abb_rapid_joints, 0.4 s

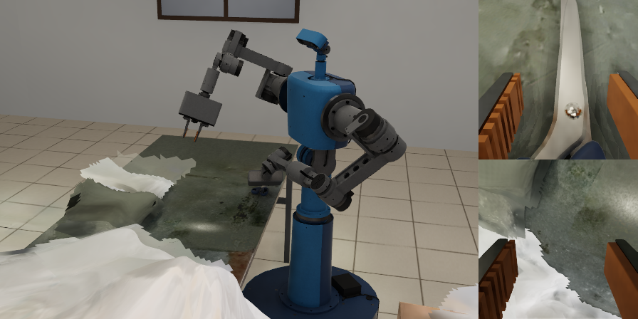R joints 24 86 -73 -88 -81 -7, 467 -87 307, 42 15 -90, -89 24 -37, 36. L joints 48 111 -62 -75 36 40, 120 -226 18, -26 -78 -56, -95 31 0, 35. Camera 947 1737 904, -32 -88 -34, -94 34 0
T_ROB_R: MoveAbsJ [23.7,86.5,-72.8,-87.9,-81.5,-6.7], vmax, fine, tool0;
T_ROB_R: g_MoveTo 35.7;
T_ROB_L: MoveAbsJ [47.7,111.5,-62.0,-74.9,35.9,40.2], vmax, fine, tool0;
T_ROB_L: g_MoveTo 34.8;

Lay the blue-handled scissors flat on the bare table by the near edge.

T_ROB_R: g_MoveTo 35.2;
T_ROB_L: MoveAbsJ [46.1,110.7,-64.8,-73.9,36.5,37.1], vmax, fine, tool0;
T_ROB_L: g_MoveTo 34.1;
